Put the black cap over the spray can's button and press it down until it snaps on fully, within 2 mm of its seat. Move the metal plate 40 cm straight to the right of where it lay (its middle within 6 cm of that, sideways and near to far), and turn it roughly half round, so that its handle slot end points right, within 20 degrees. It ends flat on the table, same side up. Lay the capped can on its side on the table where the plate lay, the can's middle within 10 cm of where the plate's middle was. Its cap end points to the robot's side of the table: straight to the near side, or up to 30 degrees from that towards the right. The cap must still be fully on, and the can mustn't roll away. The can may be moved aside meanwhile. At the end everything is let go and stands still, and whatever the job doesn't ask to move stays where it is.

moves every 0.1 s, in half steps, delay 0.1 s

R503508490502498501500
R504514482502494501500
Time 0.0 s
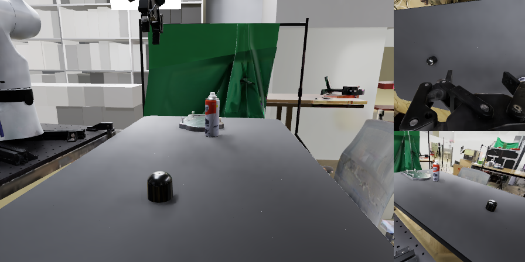C514 R468483459498595470515530594088e355387459

R510536452505486503500
R517552426508478502500
R524576392510470503500
R527590368512464504500
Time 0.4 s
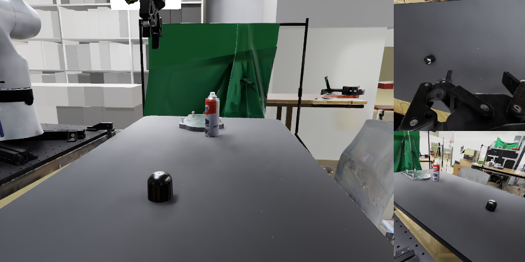C514 R469490452499596473507527596088e357387457

R530600358513460504500
R529604354513458504500
R531604355513458506500
R532604358511458505500
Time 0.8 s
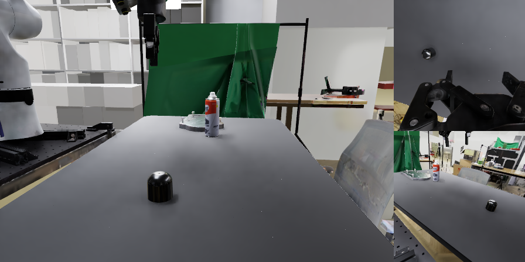C514 R472502434501598480490520598088e364386453

R534604358511456505500
R537604358512456504500
R539604357513456504500
R544604357513458504500
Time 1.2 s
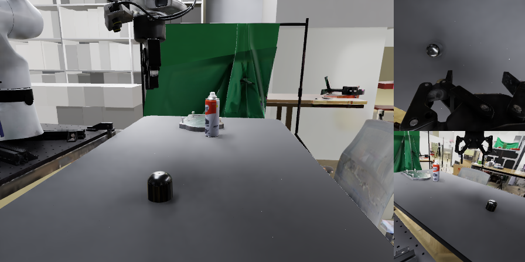C514 R474518413502599487470513594088e379387446

R547606358515458505500
R550608357515458505500
R549600368514462503500
R548592379513466502500
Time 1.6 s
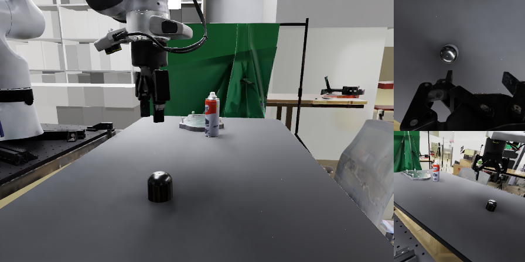C514 R478534391500600495448504585088e396394434

R543570408511474501500
R539550434507480499500
R533526465505488498500
R526510484504494497500
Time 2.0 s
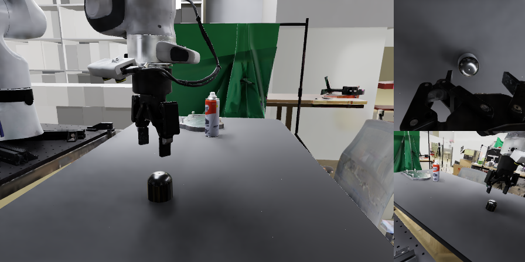C514 R481543380499600498440500580088e406401426

R521498495
R514494498
R511494496
R508496497
